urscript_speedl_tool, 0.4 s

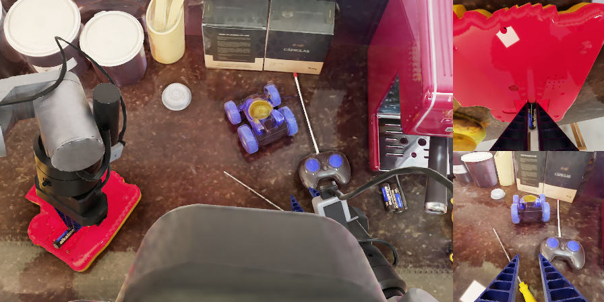R 125 863 238, -35 47 81, 92 0 40, 32. L -254 897 197, -15 96 -25, 84 0 -54, 13. Camera 931, 0 94 34, 100 0 0

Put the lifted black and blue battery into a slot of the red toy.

speedl(in_tool([0.000, 0.000, 0.000, 0.00, 0.00, 0.00]), a=5) # right
rq_move(176) # right
speedl(in_tool([0.001, 0.001, 0.003, 0.00, 0.00, 0.00]), a=5) # left
rq_move(192) # left
